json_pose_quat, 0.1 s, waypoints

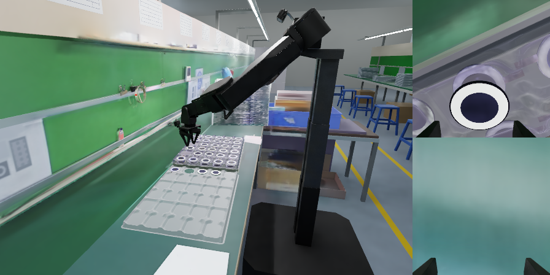R 385 -245 125, 26 5 -96, 18 -98 -1, 57. L 500 125 61, 0 0 -100, -39 -92 0, 46. Camera 113 1248 472, 25 -92 -31, -97 -26 0
{"right": {"position": [0.385, -0.245, 0.125], "rotation": [0.016, -0.987, -0.088, -0.132], "gripper": 0.057}, "left": {"position": [0.500, 0.125, 0.061], "rotation": [0.002, -0.980, 0.201, 0.002], "gripper": 0.046}}

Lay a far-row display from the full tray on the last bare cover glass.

{"right": {"position": [0.385, -0.244, 0.124], "rotation": [0.011, -0.988, -0.089, -0.127]}, "left": {"position": [0.502, 0.124, 0.056], "rotation": [0.003, -0.979, 0.203, 0.000]}}
